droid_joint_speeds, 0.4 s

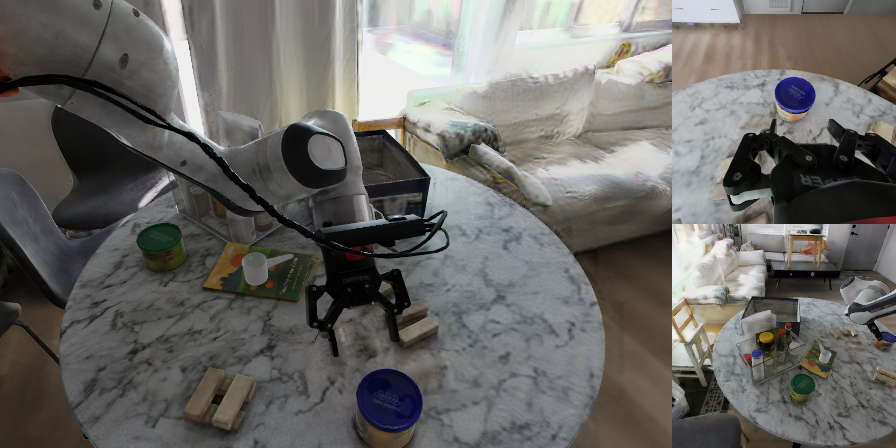R joints -15 45 -5 -84 -36 109 -53, 566 -346 82, -42 -51 -75, -79 62 2, 88. Camera 222 -531 569, 68 47 -57, 57 -82 0

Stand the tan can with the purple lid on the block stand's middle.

[0.01, 0.01, -0.01, 0.01, 0.02, -0.01, -0.01, 0.00]
